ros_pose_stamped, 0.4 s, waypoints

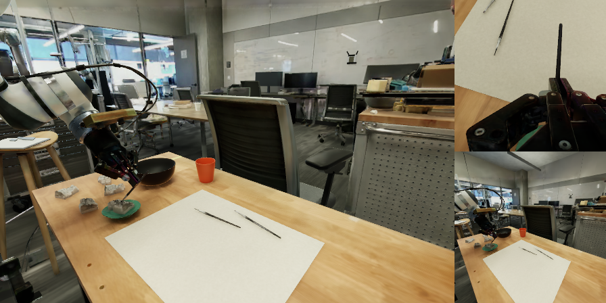R 481 97 125, 22 -67 -71, -95 -31 0, 4. Camera 240 -468 387, 70 64 -31, 67 -74 -2
pose: {position: {x: 0.4813, y: 0.0973, z: 0.1254}, orientation: {x: 0.748, y: -0.543, z: 0.309, w: 0.224}}
gripper: {position: 0.0038}

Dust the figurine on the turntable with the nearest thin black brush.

pose: {position: {x: 0.4833, y: 0.0775, z: 0.1279}, orientation: {x: 0.734, y: -0.559, z: 0.309, w: 0.232}}
gripper: {position: 0.0003}
